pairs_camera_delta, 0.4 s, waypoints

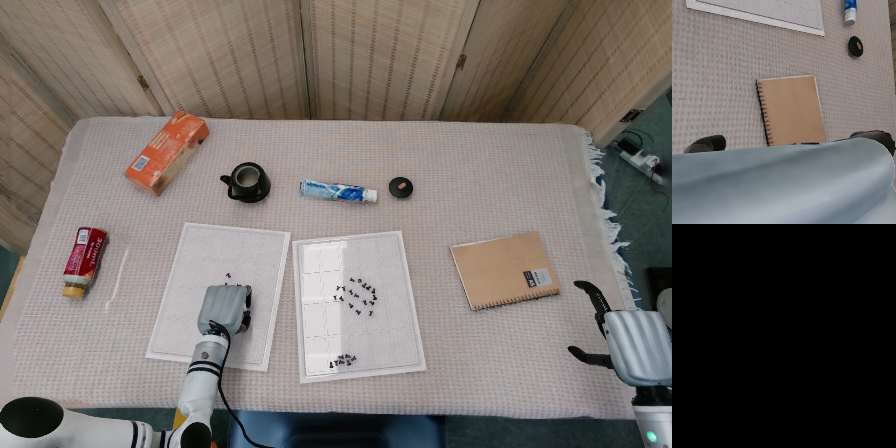R 413 161 666, -42 -11 90, 2 -99 -11, 103, tips -18 69 145, -20 159 147, -29 79 93, -42 84 75, -56 85 63. L -193 192 860, 40 30 87, -3 -94 34, 17, tips 6 98 114, 25 117 142, 24 81 82, 39 86 72, 57 83 68. Camera 875, -2 -42 -91

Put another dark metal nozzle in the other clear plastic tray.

R: thumb thumb_x=+0 thumb_y=+0 thumb_z=+0 middle middle_x=+0 middle_y=+0 middle_z=+0 | L: position x=+0 y=+3 z=+7 rotation rx=+0.0 ry=+0.1 rz=-0.1 grip=+7 thumb thumb_x=+0 thumb_y=+0 thumb_z=+0 index index_x=+0 index_y=-1 index_z=+0 ring ring_x=+0 ring_y=+0 ring_z=+0 little little_x=+0 little_y=+0 little_z=+0
